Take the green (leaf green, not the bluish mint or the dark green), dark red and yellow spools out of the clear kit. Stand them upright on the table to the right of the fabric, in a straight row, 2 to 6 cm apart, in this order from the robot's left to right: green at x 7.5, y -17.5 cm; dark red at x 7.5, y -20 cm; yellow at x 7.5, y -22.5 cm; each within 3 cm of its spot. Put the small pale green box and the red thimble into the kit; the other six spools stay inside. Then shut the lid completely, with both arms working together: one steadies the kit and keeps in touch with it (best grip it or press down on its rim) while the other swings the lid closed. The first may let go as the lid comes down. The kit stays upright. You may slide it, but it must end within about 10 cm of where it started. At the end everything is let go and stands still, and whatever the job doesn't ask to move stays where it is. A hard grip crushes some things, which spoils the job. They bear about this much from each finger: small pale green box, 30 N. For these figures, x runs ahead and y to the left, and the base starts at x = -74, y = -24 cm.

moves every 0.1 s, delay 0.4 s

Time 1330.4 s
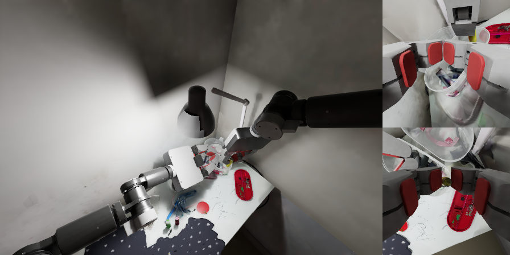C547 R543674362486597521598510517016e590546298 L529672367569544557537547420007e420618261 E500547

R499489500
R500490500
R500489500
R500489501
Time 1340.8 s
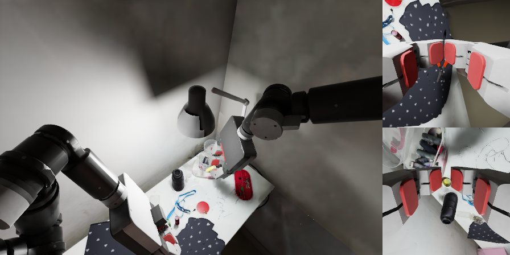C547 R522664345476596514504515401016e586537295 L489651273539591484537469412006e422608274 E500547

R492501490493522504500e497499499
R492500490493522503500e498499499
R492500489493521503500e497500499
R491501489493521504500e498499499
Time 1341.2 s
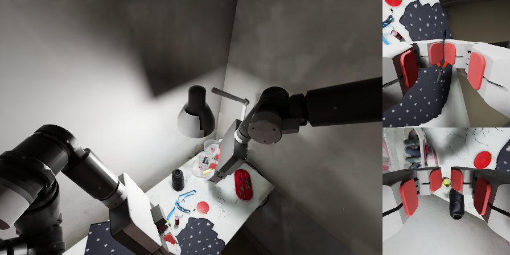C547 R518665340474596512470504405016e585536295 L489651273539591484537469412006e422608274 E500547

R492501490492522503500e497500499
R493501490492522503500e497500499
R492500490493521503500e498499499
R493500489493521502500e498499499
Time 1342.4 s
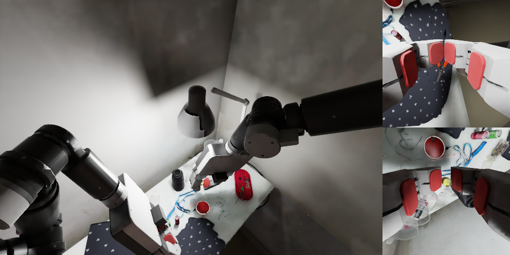C547 R509665327471595506406473480016e582535294 L489651273539591484537469412006e422608274 E500547

R495500491493518501500e498500499
R495501491493518501500e497500499
R496501491493517501500e498499499
R495500491493516501500e498500499
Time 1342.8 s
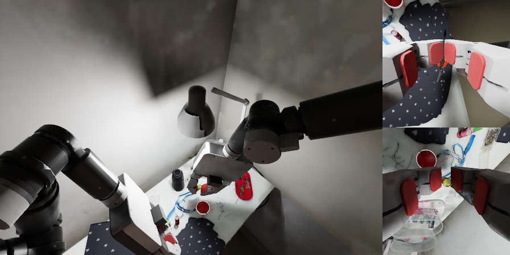C547 R506665323471595505405470512016e581535293 L489651273539591484537469412006e422608274 E500547

R495500492494516501500e499500499
R496501492494515500500e499499499
R497501492494514500500e498499499
R496500492495514501500e500498499
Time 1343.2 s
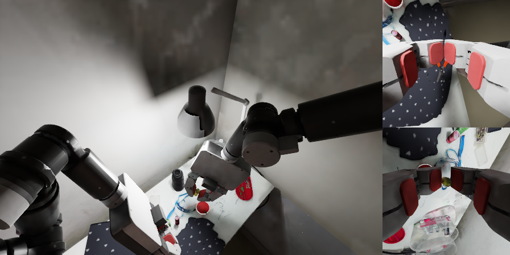C547 R504666319470595502413472540016e580535293 L489651273539591484537469412006e422608274 E500547

R497500493495513501500e500499500
R498500493495512500500e499500500
R498501494495512500500e499500500
R498501494496511500500e499500499
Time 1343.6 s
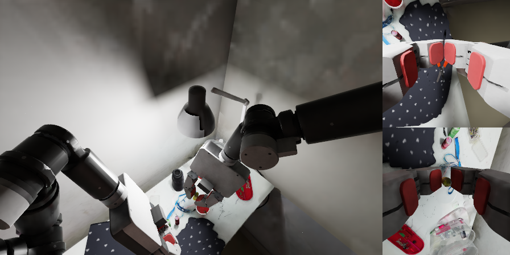C547 R503666315470595500425476562016e579535293 L489651273539591484537469412006e422608274 E500547

R497500495496510500500e499499499
R498500495496509500500e499500499
R498500496497508500500e500499500
R498500496497506500500e500499500
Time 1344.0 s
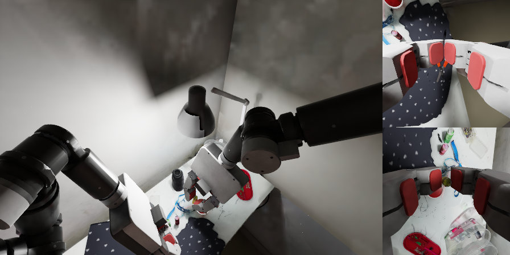C547 R502666312470595499439481577016e579535293 L489651273539591484537469412006e422608274 E500547

R499500496498506500500e500499500
R499501497498506500500e500499500
R499501498498503500500e500499500
R499500499499502501500e500499500
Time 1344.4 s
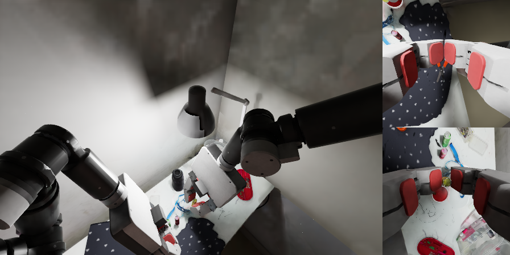C547 R501666310470595498449486585016e578534292 L489651273539591484537469412006e422608274 E500547

Re501499500
Re500500500
hold
hold
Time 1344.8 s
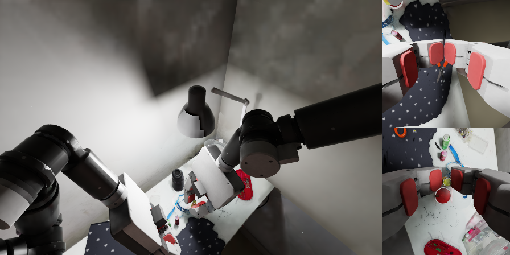C547 R500666309470595498454488588016e578534292 L489651273539591484537469412006e422608274 E500547

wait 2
R497504499500501499500
R495508499
R494508498501500499500
R495508499501501498500
R495508499
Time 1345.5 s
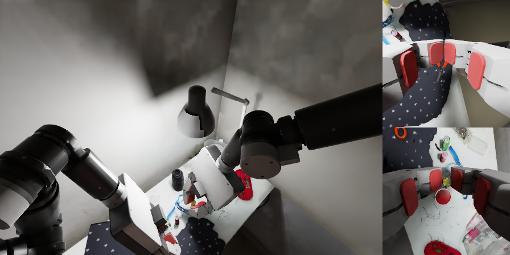C547 R500667309470595498455488588016e577534292 L489651273539591484537469412006e422608274 E500547

R495507498
R497504499
R498504500
R498505500
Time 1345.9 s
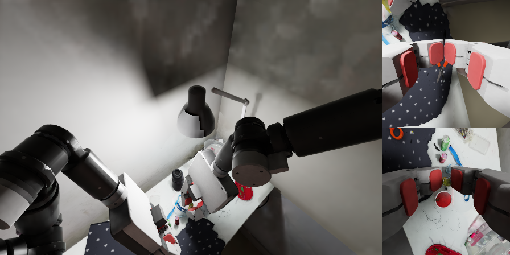C547 R498670308471596499456488589016e573536291 L489651273539591484537469412006e422608274 E500547

R498505499500500499500
R498504499
R498504499
R499504500
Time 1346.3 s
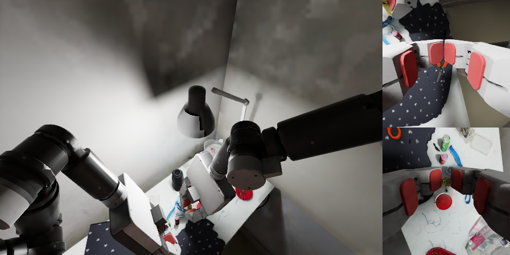C547 R497672308472596499456488589016e571538291 L489651273539591484537469412006e422608274 E500547

R499503500
R499503500
R500503500
R500503499
